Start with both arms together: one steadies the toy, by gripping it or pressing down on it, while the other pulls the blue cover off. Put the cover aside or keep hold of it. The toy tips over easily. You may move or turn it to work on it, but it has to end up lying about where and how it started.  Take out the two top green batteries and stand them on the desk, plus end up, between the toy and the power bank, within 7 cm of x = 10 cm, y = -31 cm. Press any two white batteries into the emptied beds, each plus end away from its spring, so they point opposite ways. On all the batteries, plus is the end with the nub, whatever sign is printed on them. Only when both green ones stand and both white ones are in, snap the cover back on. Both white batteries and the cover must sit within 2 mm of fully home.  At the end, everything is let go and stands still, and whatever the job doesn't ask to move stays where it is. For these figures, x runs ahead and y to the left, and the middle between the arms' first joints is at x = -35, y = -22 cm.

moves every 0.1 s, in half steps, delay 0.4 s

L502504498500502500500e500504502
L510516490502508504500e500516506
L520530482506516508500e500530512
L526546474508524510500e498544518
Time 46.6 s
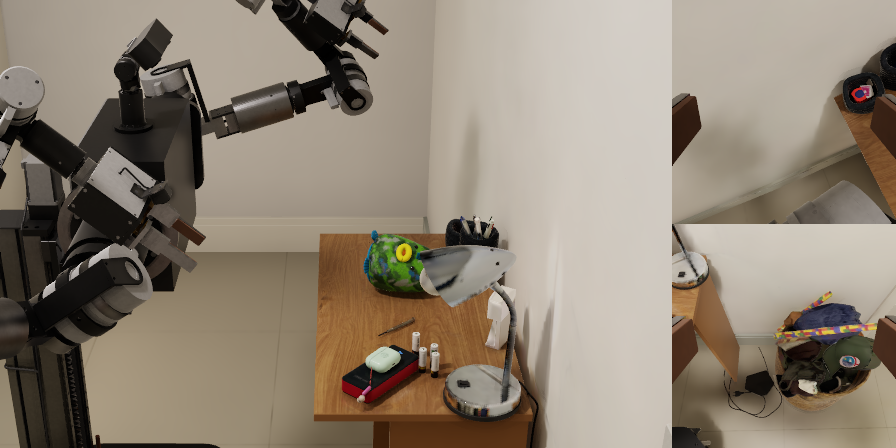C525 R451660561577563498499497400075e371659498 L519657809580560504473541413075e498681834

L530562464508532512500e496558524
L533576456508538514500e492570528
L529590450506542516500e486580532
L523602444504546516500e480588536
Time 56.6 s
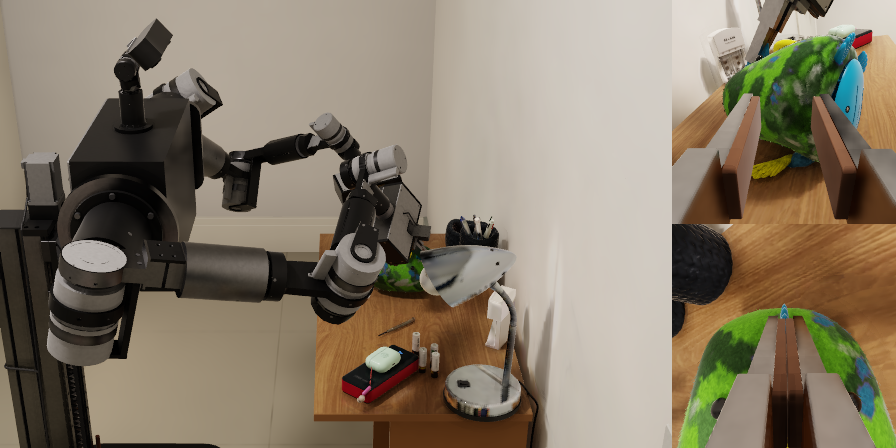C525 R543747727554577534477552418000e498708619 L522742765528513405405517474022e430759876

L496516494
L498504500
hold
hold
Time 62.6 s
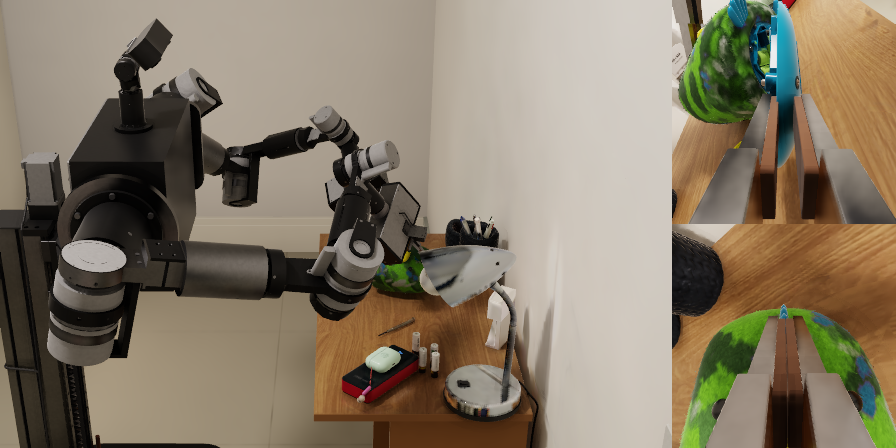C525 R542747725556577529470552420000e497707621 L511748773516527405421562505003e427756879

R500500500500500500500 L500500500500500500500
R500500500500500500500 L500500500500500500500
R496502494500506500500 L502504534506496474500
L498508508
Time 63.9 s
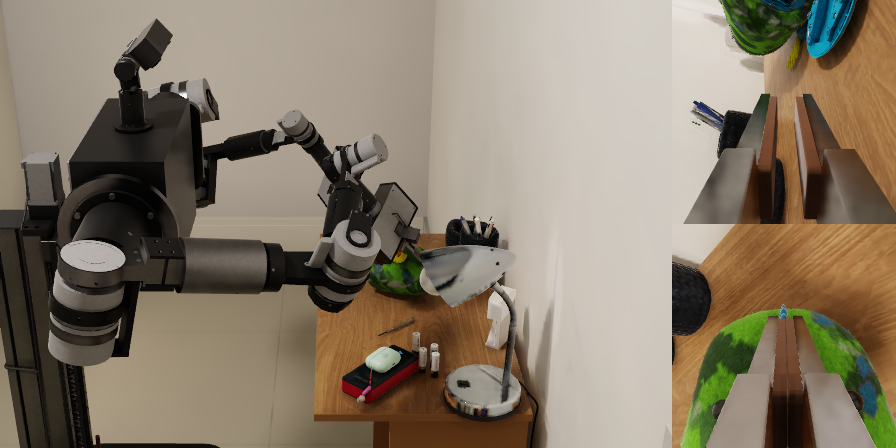C525 R540747722560577522460552425000e496705623 L512752794542524413467594510010e404756883

L504492460552508513500
L497496452552500515500
L491498446552494515500
L485500442552488513500
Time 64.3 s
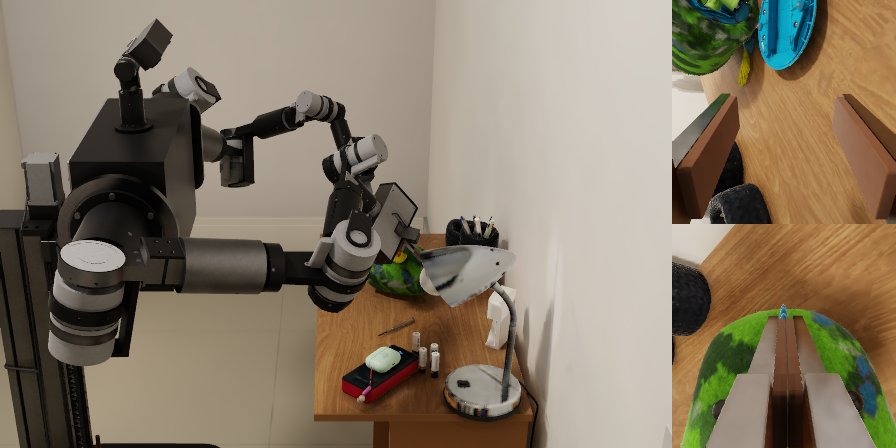C525 R540747722560577522460552425000e496705623 L513752788524558422461579547042e430744886

L483502442548486511500
L481504444546488511500e623450375
L484502458534492508500e585468395
L490500468522494506500
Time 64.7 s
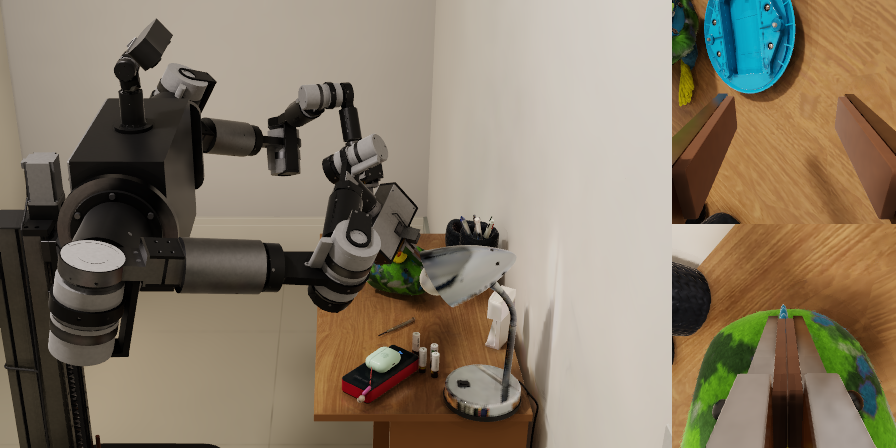C525 R540747722560577522460552425000e496705623 L511753778516587453450548572043e462731875

L496500486510496504500
L500498494
hold
hold
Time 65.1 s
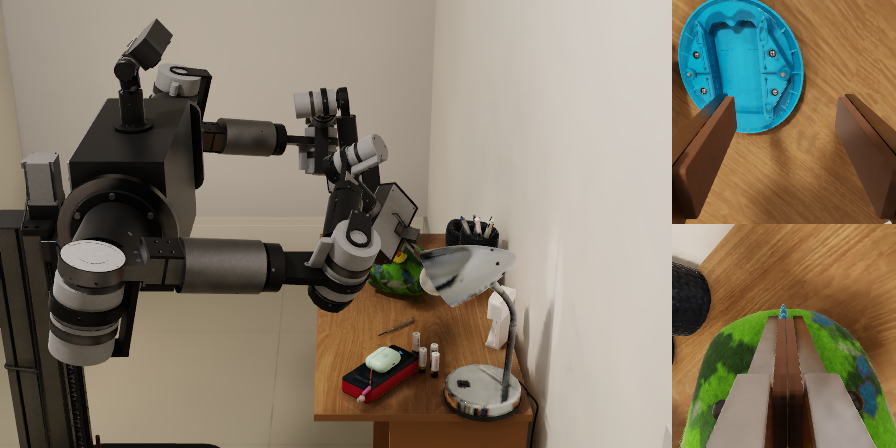C525 R540747722560577522460552425000e496705623 L507754768510598486439518578043e485722853

L502516498504500500500
L504532496506500502500
L504540494506500506500
L504544492506500506500
L502534494
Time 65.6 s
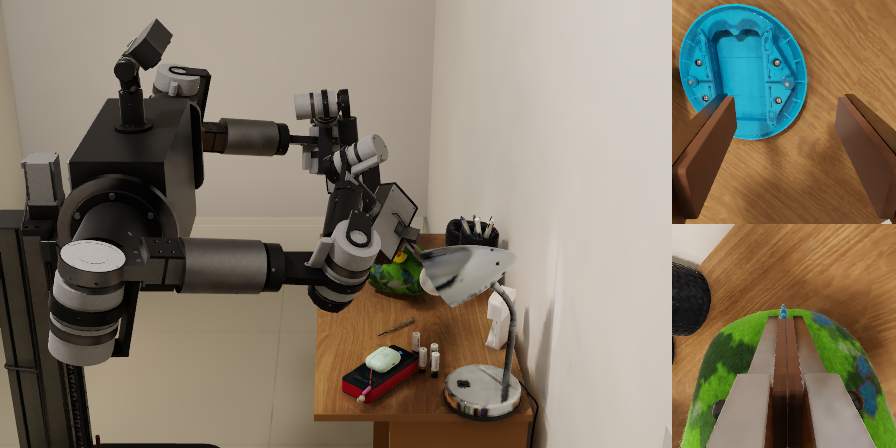C525 R540747722560577522460552425000e496705623 L507755767510599487439517578043e487721850

L500524498e494528490
L502522498e494530490
L500522496
L500510498502500500460
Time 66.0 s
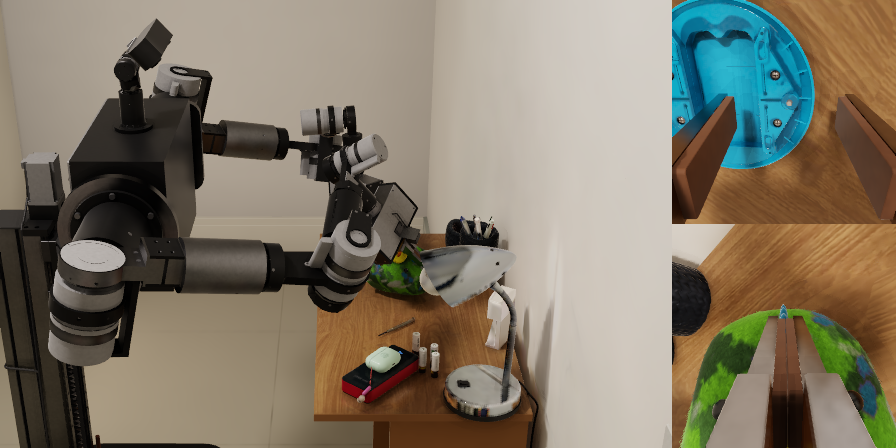C525 R540747722560577522460552425000e496705623 L508763766507599491438512578043e487724847

L500502500502500500460
L500500500500500500474
L500500500500500500474
L500500500500500500474
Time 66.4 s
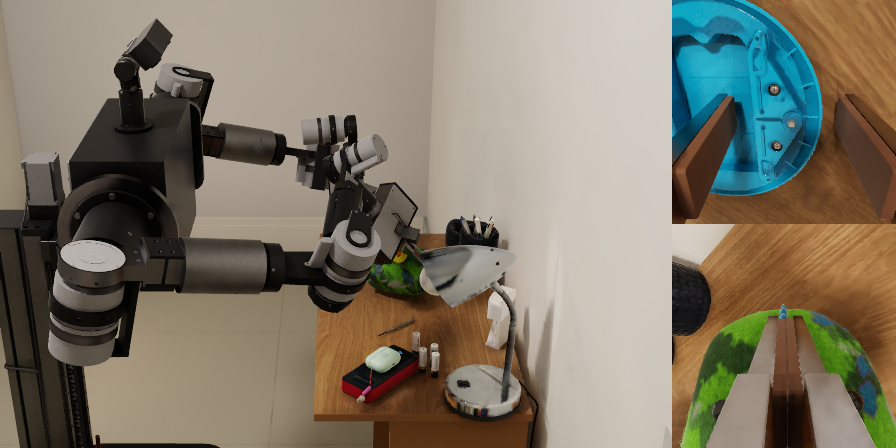C525 R540747722560577522460552425000e496705623 L508768765507599491439511578035e486728846

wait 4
L492496512
L484490524
L492488538500494500490
L503490548500490500490
L511490562500486500490e472508542
L515488574500484500490e465510548
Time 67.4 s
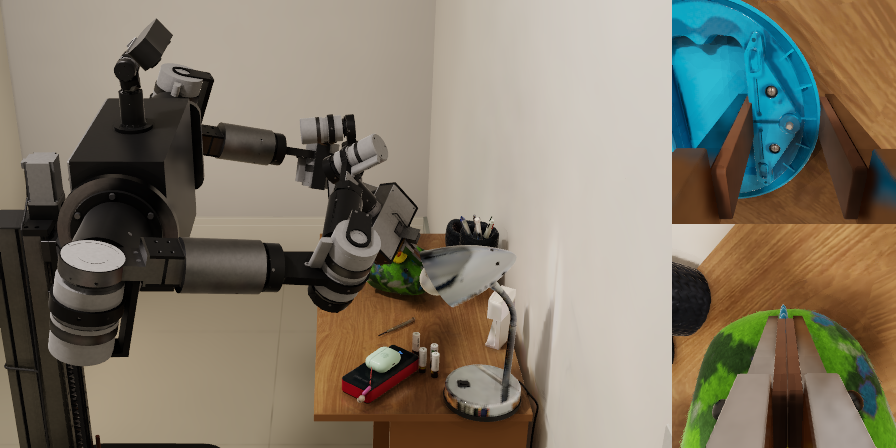C525 R540747722560577522460552425000e496705623 L507767767507599491439511578027e485728847

L511494576498486500490
L509502578500488500490
L507508578500490500490
L505508574500490500490
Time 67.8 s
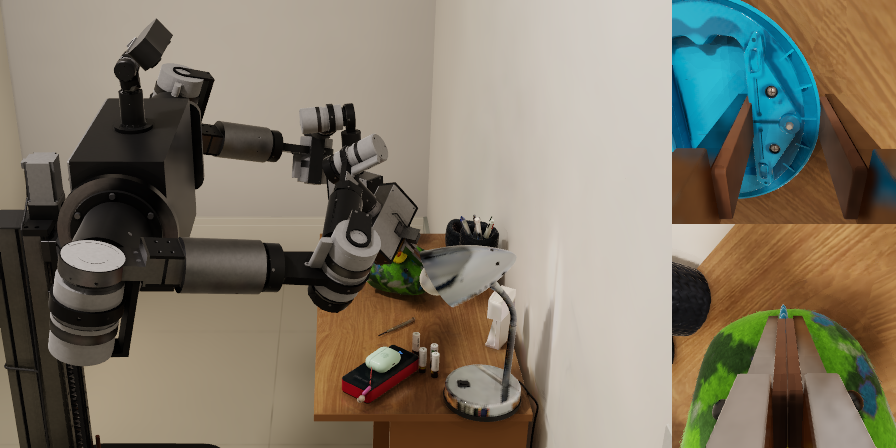C525 R540747722560577522460552425000e496705623 L508764779508599492432511573027e480729856

L501508556500492500490
L502506538
L500502518e490512504
Le500512494
